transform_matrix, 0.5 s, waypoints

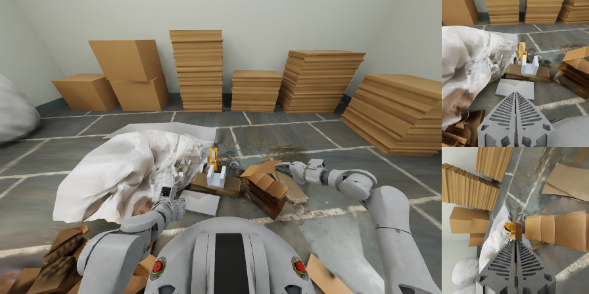R 555 -275 422, 72 43 -54, -36 -43 -83, 1. L 389 211 368, 68 -4 -73, -7 -100 -1, 0. Base. Camera 45 25 976, 78 0 -63, 0 -100 0
right matrix: 0.591 -0.361 0.721 0.555 -0.792 -0.432 0.432 -0.275 0.156 -0.826 -0.541 0.422; gripper: 0.001
left matrix: 0.732 -0.068 0.677 0.389 -0.055 -0.998 -0.041 0.211 0.679 -0.008 -0.735 0.368; gripper: 0.000
base: 0.000 0.000 0.000

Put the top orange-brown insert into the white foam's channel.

right matrix: 0.650 -0.335 0.683 0.554 -0.743 -0.470 0.476 -0.244 0.162 -0.816 -0.554 0.425; gripper: 0.000
left matrix: 0.764 -0.081 0.640 0.402 -0.067 -0.997 -0.046 0.197 0.642 -0.008 -0.767 0.350
